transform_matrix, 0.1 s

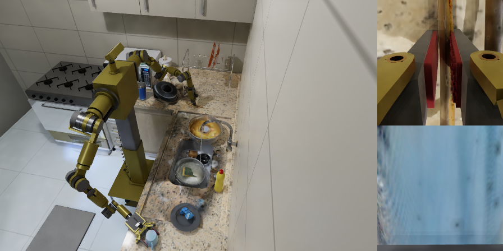R 459 -778 210, 88 -47 -2, -47 -88 -1, 81. L 459 500 210, 17 8 -98, -1 -100 -8, 8. Camera 763 -1246 1634, -15 71 -69, 98 20 0
right matrix: 0.011 -0.474 0.880 0.459 -0.017 -0.880 -0.474 -0.778 1.000 -0.010 -0.018 0.210; gripper: 0.081
left matrix: 0.985 -0.014 0.173 0.459 -0.028 -0.997 0.076 0.500 0.171 -0.080 -0.982 0.210; gripper: 0.008

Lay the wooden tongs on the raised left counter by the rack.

right matrix: 0.011 -0.475 0.880 0.459 -0.016 -0.880 -0.474 -0.778 1.000 -0.009 -0.018 0.210; gripper: 0.083
left matrix: 0.985 -0.016 0.171 0.461 -0.031 -0.996 0.082 0.501 0.169 -0.087 -0.982 0.212; gripper: 0.000
